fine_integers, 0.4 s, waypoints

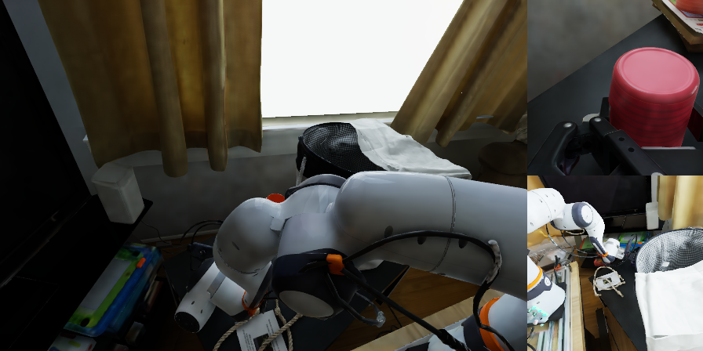R 528 347 43, 81 -41 -41, -45 -89 0, 69. Camera -39 409 859, 75 -22 -62, -23 -97 6
52751,34700,4253,23764,-5703,15353,6873

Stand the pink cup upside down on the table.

52672,34866,4359,23703,-5647,15404,4485
